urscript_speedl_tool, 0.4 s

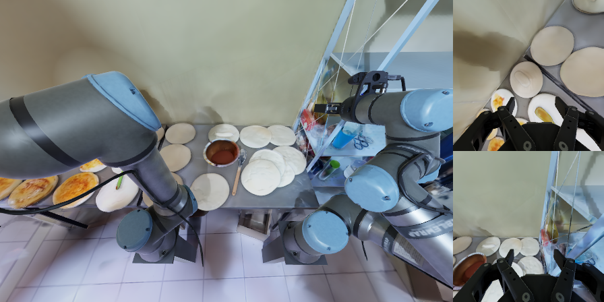R 370 350 481, 1 56 83, 100 0 -1, 88. L -510 562 650, -6 93 37, 63 32 -70, 88. Camera 771, -1 78 62, 100 1 0

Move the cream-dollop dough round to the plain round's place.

speedl(in_tool([0.000, 0.000, 0.000, 0.00, 0.00, 0.00]), a=5) # right
rq_move(0) # right
speedl(in_tool([-0.034, 0.024, 0.250, -0.04, -0.11, 0.73]), a=5) # left
rq_move(0) # left
